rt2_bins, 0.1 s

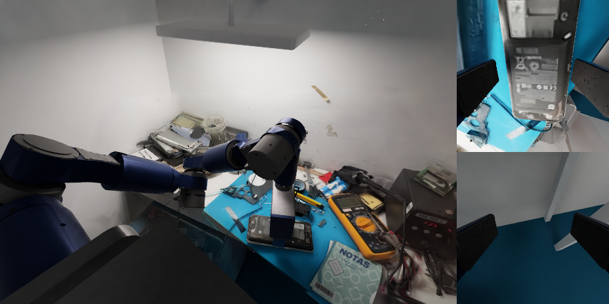R 570 -401 -213, 75 -2 -66, 0 -100 3, 86. L 432 160 34, 14 -1 -99, -86 -50 -11, 83. Base. Head 41 38. Camera 101 37 526, 59 53 -61, 66 -75 -1

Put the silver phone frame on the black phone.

0 128 128 128 128 128 128 0 129 129 138 128 128 128 70 128 128 128 128 128
